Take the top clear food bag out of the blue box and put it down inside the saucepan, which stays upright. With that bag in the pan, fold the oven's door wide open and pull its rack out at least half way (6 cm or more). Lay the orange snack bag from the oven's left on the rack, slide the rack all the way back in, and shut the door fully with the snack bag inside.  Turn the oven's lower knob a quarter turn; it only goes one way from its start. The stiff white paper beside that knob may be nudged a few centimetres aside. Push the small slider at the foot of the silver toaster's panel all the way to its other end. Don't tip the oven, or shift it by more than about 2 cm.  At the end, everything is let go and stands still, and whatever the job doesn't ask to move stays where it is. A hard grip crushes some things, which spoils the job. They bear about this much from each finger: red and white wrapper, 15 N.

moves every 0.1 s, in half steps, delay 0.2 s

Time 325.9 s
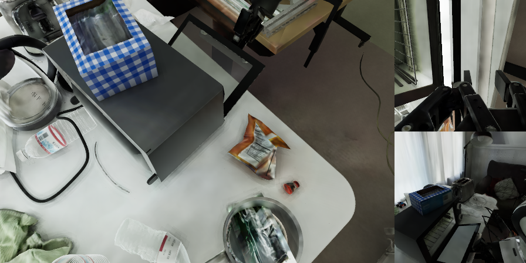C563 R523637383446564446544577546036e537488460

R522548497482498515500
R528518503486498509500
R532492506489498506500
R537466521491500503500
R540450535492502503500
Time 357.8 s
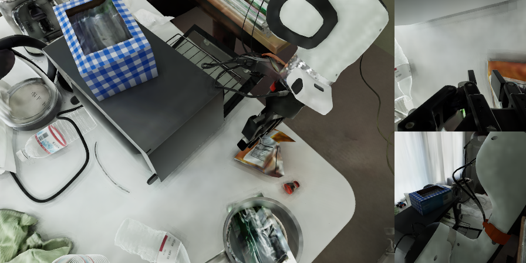C563 R525636310451580465565560547026e536512423

hold
hold
hold
hold
hold
hold
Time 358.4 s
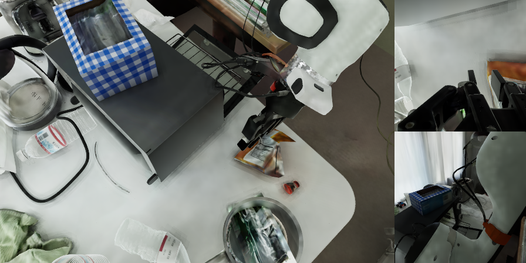C563 R525636310451580465565560546026e536512423

R513496500
R524488502
R535484505
R541478507
R533486503
R522498503
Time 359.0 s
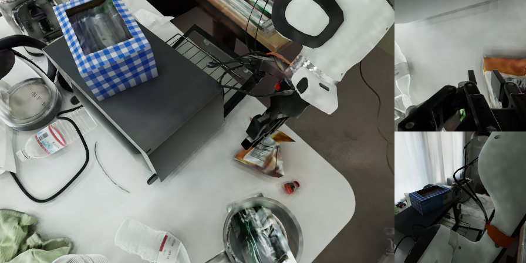C563 R528636310451580465565560546026e537512423

R515504499
R510508499
R513508495
R515510495
R519510493
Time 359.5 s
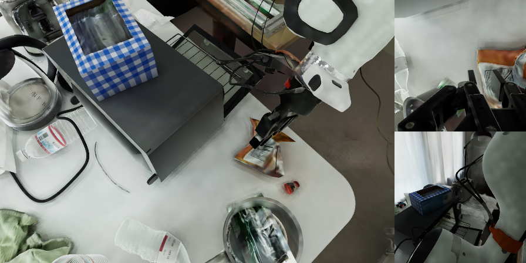C563 R531635311451580465565560547026e539512424

R520512491
R519512487
R518514485
R517516481
R516518478
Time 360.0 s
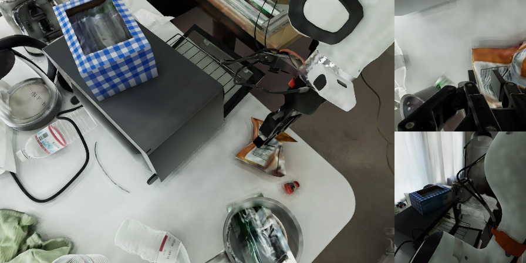C563 R534635311451580465564560548026e540512423

R514518478
R510516480
R508516480
R507514483
R507514483
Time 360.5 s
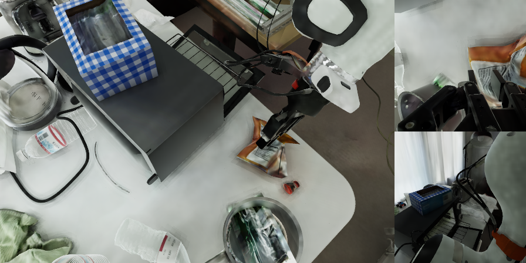C563 R535635311451580465564560548026e540512423

R506514485
R506514485
R503512490
R500510494
R498508501
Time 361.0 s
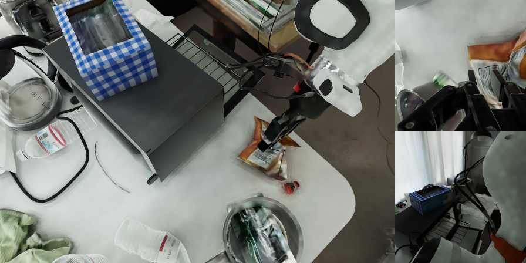C563 R536636309451580465564560547026e540514422

R497508503
R498506505
R498506505
R499506504
R499506504
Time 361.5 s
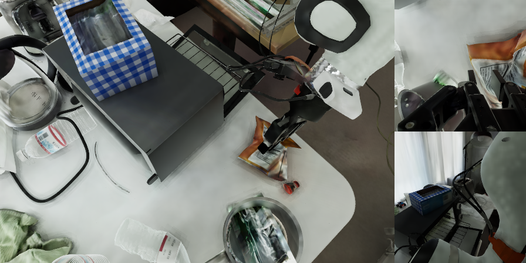C563 R536636308451580465565560546026e540514421

R501506504
R501506504
R501504504
R501502504
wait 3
R501500502500506500500
R501500504500510500500
R503502503501516502500
R503500503503520501500
